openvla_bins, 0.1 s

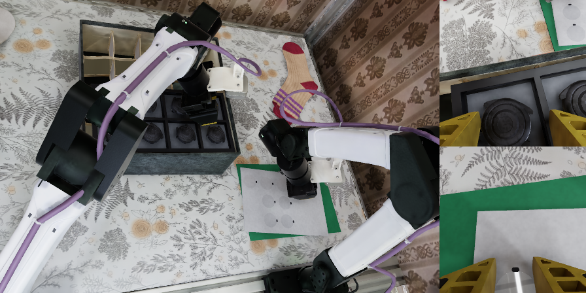R 219 99 904, 38 39 84, 4 90 -44, 26. L -18 -87 779, 32 43 84, 1 89 -46, 49. Camera 723, 38 -43 -82

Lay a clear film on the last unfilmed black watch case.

128 129 129 127 128 128 69 128 128 129 127 128 128 133
